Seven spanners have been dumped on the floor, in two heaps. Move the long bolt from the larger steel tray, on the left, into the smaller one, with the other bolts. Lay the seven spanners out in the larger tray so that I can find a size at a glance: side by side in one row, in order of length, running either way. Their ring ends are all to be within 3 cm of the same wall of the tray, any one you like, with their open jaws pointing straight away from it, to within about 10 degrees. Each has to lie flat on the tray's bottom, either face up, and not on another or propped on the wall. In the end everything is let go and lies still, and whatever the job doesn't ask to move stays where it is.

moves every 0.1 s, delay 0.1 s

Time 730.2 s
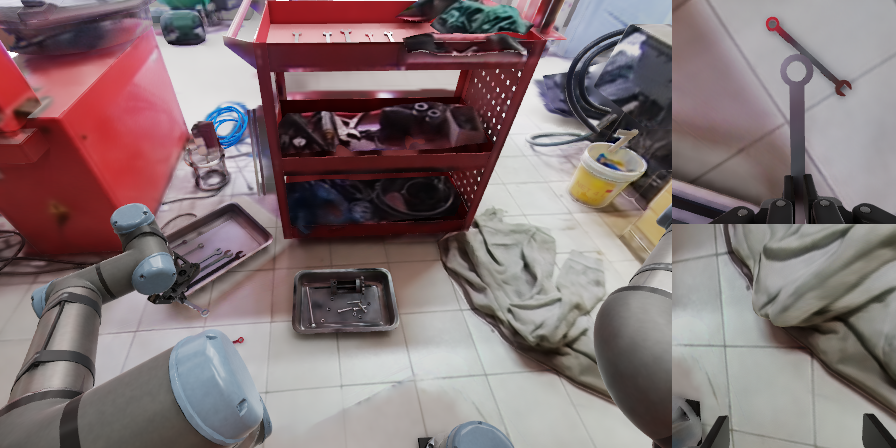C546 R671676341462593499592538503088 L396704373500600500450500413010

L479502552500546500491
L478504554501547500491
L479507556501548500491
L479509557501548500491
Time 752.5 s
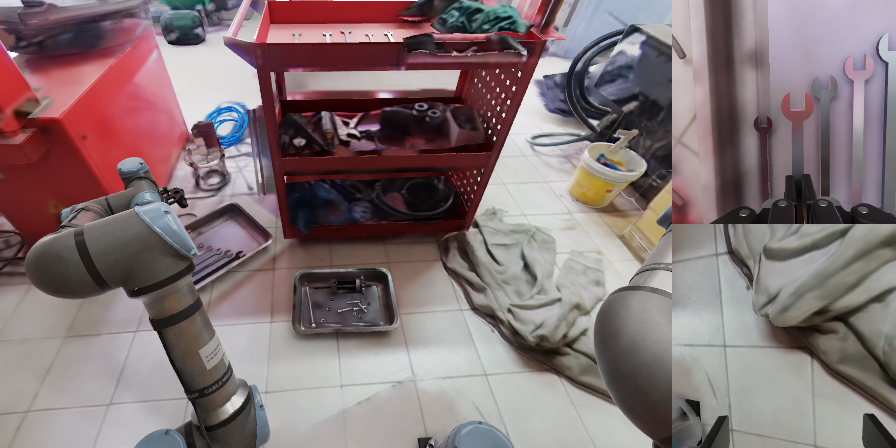C546 R671676341462593499592538503088 L360725442502600502568500426008

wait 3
L500505499
L500509499499500501493
L500513500
L500516499
L501518500
L501518500
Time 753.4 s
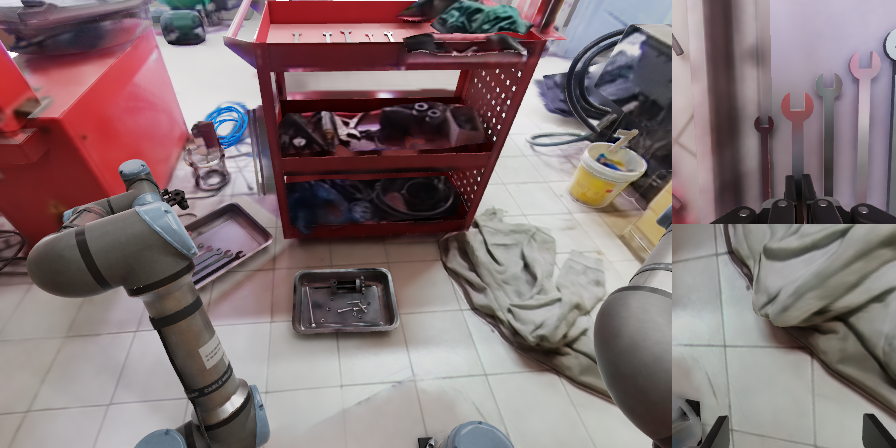C546 R671676341462593499592538503088 L360728442501600501568500427008

L501516500
L501513499
L501514499
L501516499
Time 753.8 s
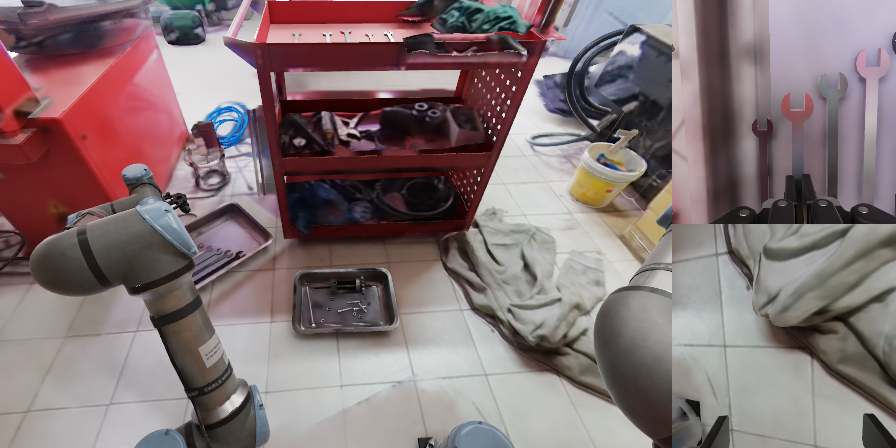C546 R671676341462593499592538503088 L360731442501600501568500427008

L501517499
L501517500
L501515500
L501513500
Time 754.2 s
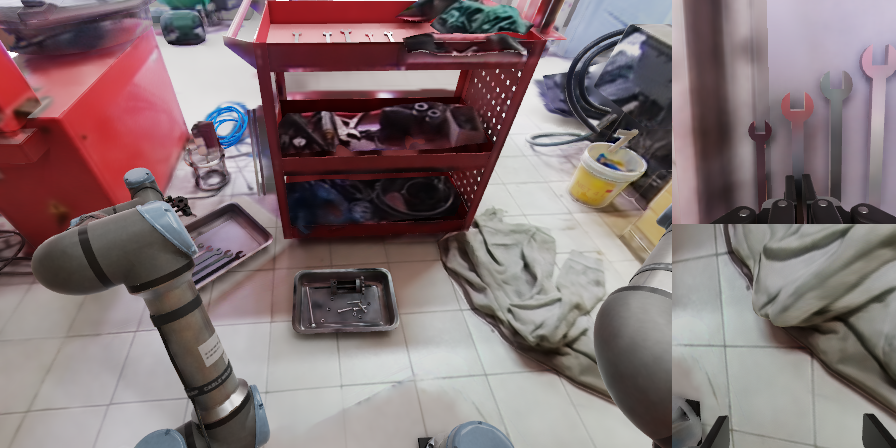C546 R671676341462593499592538503088 L360735442501600501568500427008

L501511500
L501509499
L501508499
L501506499
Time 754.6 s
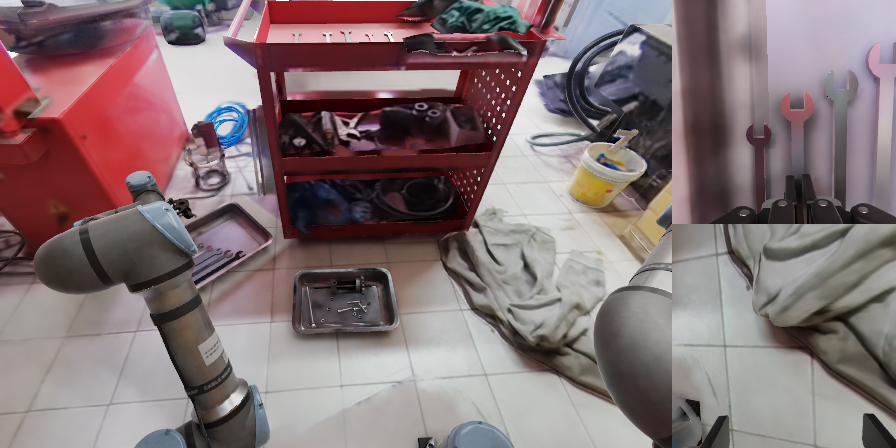C546 R671676341462593499592538503088 L360737442501600501568500427008

L501505499
L501504500
L501503500
L501502500
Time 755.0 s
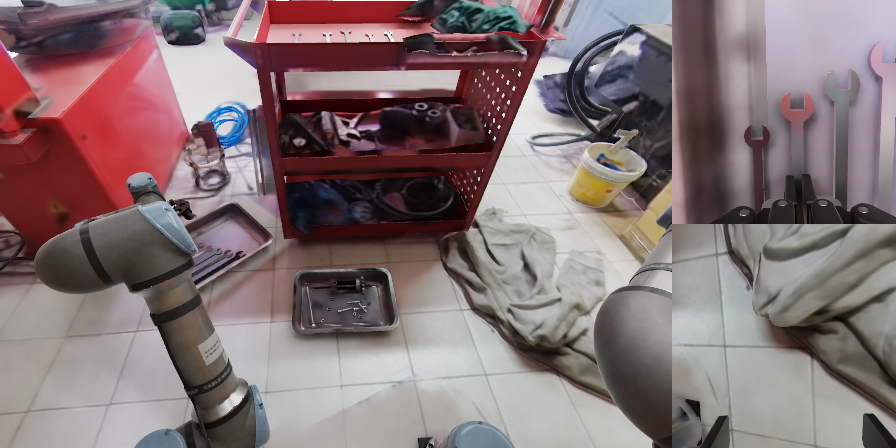C546 R671676341462593499592538503088 L360738442501600501568500427008

L501501500500500500514
L501501500500500500506
L501501499500500500506
L500500499500500500506
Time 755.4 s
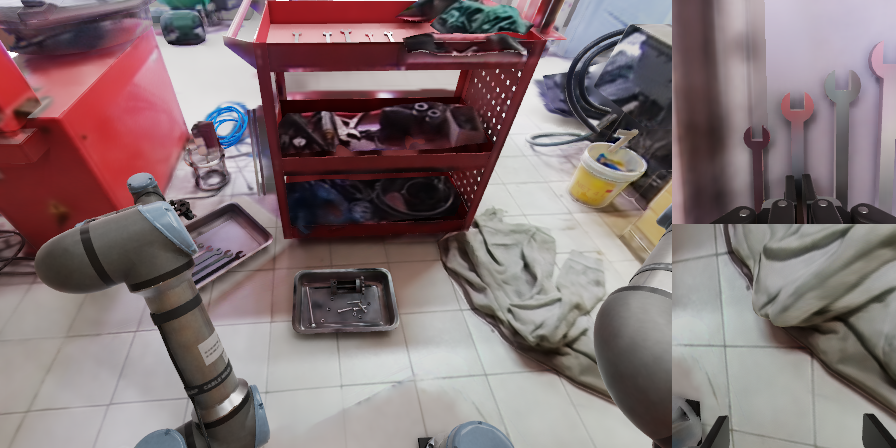C546 R671676341462593499592538503088 L360739442501600501568500427017

hold
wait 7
L500497501
L500495501
L500487501
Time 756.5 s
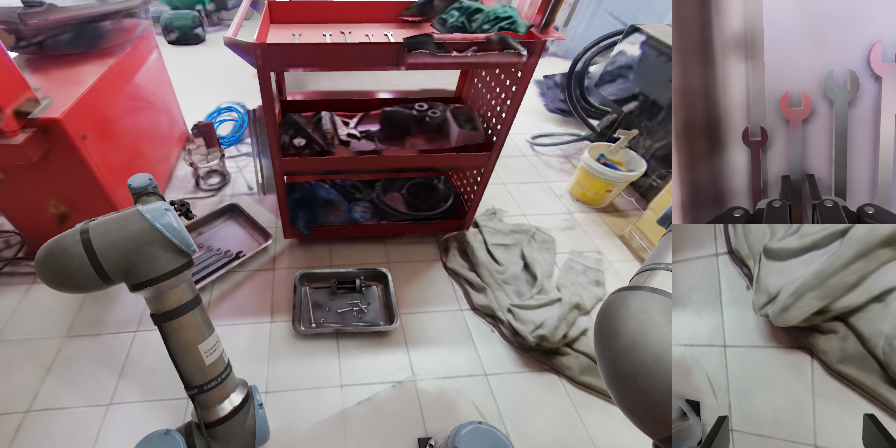C546 R671676341462593499592538503088 L360739442501600501568500427014

L500480501
L500465501
L500452501
L505441497500500500540
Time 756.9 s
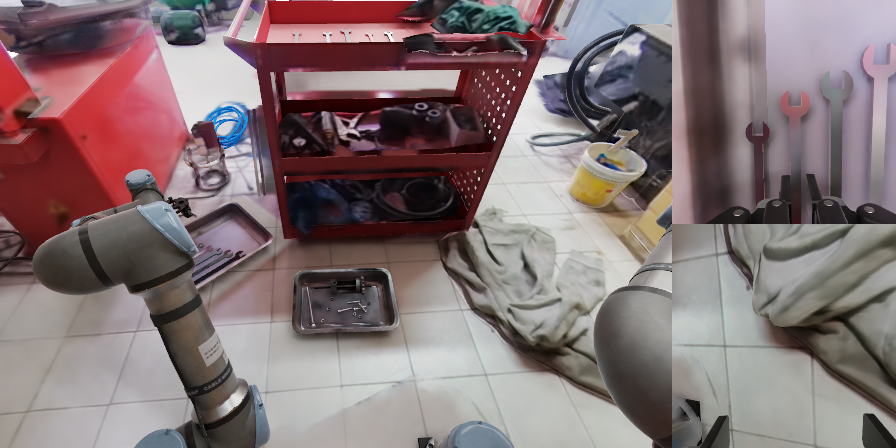C546 R671676341462593499592538503088 L360733442501600501568500427014

L509433493500500500540
L516429487500500501540
L521427483500500501540
L525426479499500501540
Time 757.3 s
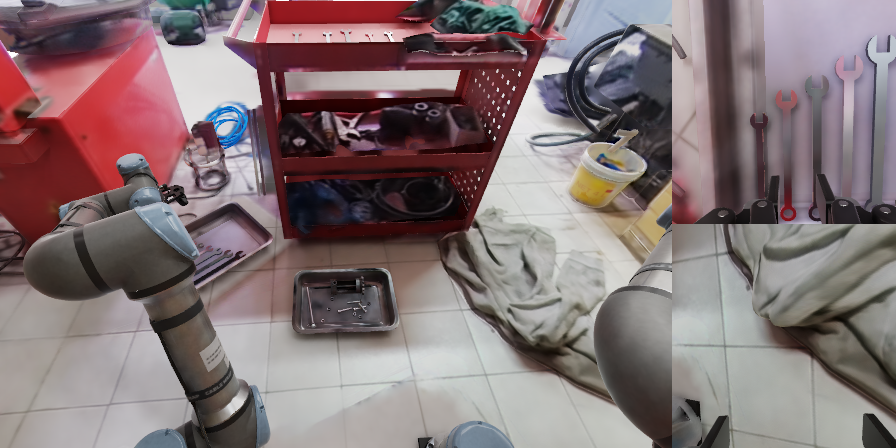C546 R671676341462593499592538503088 L363717440501600501568500427043

L528426477499500501540
L531425475499500500534
L533425473500500500534
L526443479500500500521
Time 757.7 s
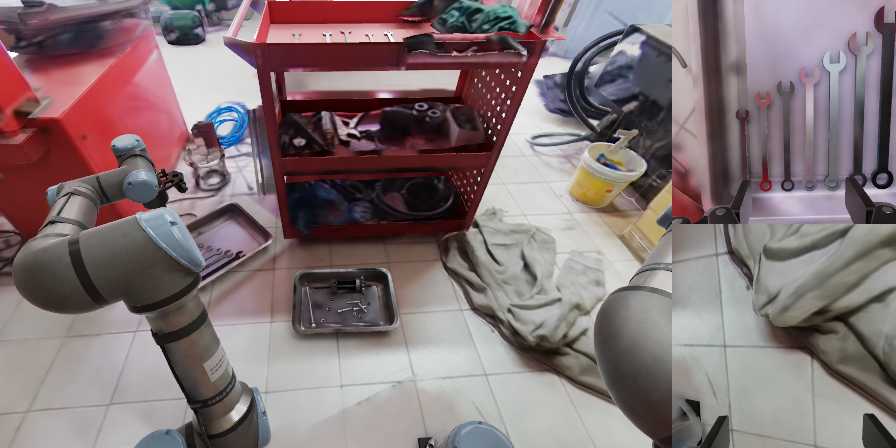C546 R671676341462593499592538503088 L369699434500600500568500427081

L518461485500500500507
L511479492
L506490496
L503495499
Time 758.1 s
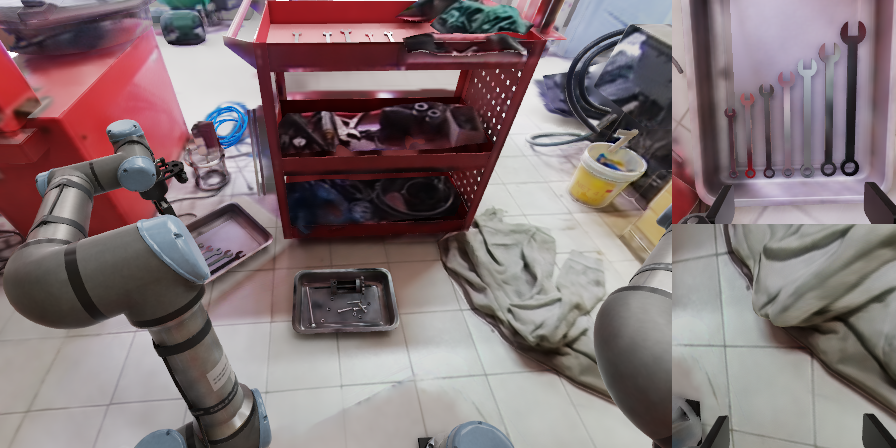C546 R671676341462593499592538503088 L374690431500600500568500426088

L502498500
hold
hold
hold
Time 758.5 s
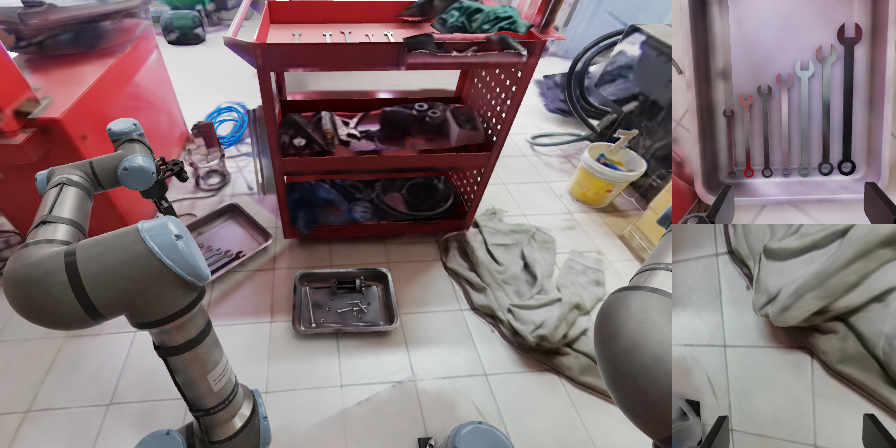C546 R671676341462593499592538503088 L374689431500600500568500427088

hold
hold
hold
hold
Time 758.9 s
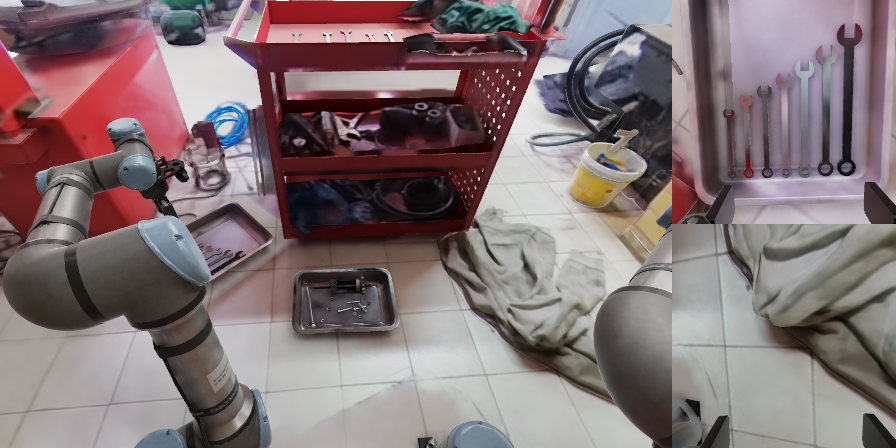C546 R671676341462593499592538503088 L374689431500600500568500427088

hold
hold
hold
hold
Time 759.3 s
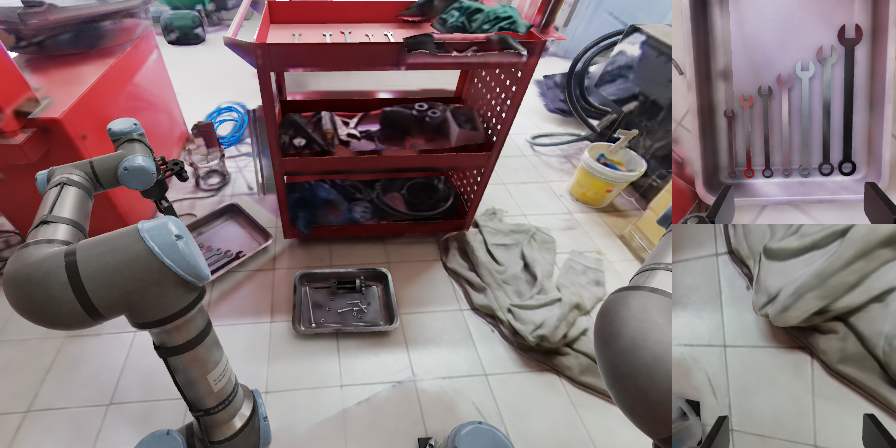C546 R671676341462593499592538503088 L374689431500600500568500427088

hold
hold
hold
hold
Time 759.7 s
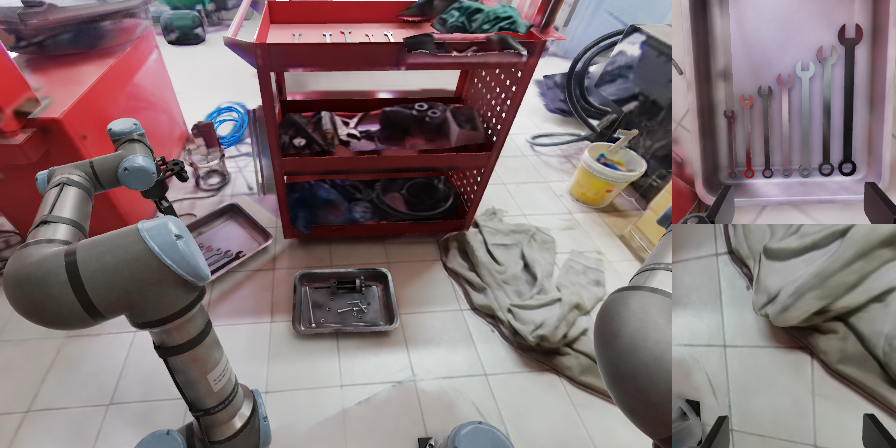C546 R671676341462593499592538503088 L374689431500600500568500427088

done
